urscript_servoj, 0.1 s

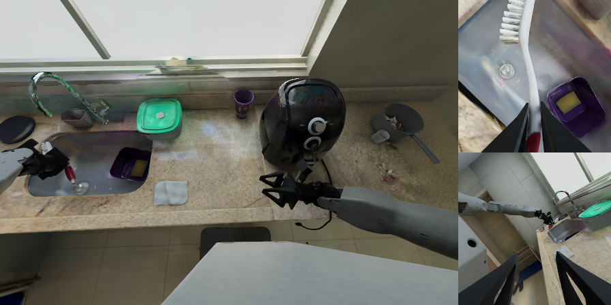R joints -20 -68 75 119 -80 20 42, 290 -55 211, 14 97 22, 82 1 -57, 53. L joints 18 92 -59 -89 135 13 -30, 420 716 69, 32 26 -91, 73 -68 6, 16. Torso joints -146. Base. Head 0 65. Camera 164 61 736, 41 -2 -91, -1 -100 1
servoj([-0.3517, -1.1814, 1.3004, 2.0825, -1.3948, 0.3472, 0.7253]) # right
rq_move(104) # right
servoj([0.3155, 1.6066, -1.0267, -1.5546, 2.3516, 0.2316, -0.5154]) # left
rq_move(209) # left
set_torso([-0.146])
set_base([0.000, 0.000, 0.0000])
set_head([0.0000, 1.1371])

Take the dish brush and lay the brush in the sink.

rq_move(100) # right
servoj([0.3259, 1.5438, -1.0147, -1.4666, 2.3272, 0.2617, -0.5573]) # left
rq_move(255) # left
set_base([0.000, 0.000, -0.0005])
set_head([0.0000, 1.1387])
